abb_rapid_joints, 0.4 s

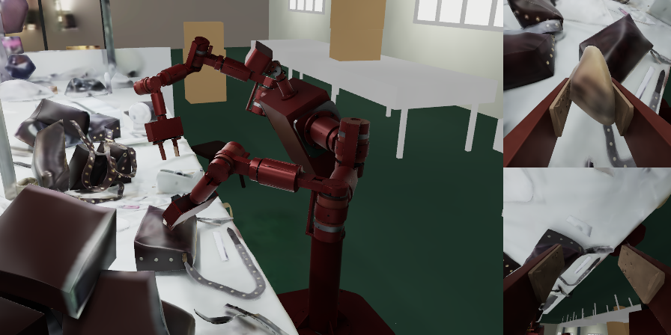R joints 50 75 -30 -61 137 78 98, 589 -224 253, -13 26 -96, -89 -46 0, 54. L joints -32 36 -2 -96 -108 54 18, 658 326 233, 33 -59 -74, -84 -54 6, 32. Base. Head -22 60. Camera 827 1572 853, -29 -89 -34, -95 30 0
T_ROB_R: MoveAbsJ [50.2,75.1,-29.6,-61.1,136.8,77.9,97.9], vmax, fine, tool0;
T_ROB_R: g_MoveTo 54.4;
T_ROB_L: MoveAbsJ [-32.1,35.9,-1.5,-96.0,-108.2,54.4,18.4], vmax, fine, tool0;
T_ROB_L: g_MoveTo 32.4;
Set_base [0.0,0.0,0.0];
Set_head [-21.9,60.1];

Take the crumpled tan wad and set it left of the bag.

T_ROB_R: g_MoveTo 55.0;
T_ROB_L: MoveAbsJ [-17.0,29.5,2.9,-93.1,-109.8,38.1,36.3], vmax, fine, tool0;
T_ROB_L: g_MoveTo 12.8;
Set_base [0.0,0.0,-0.1];
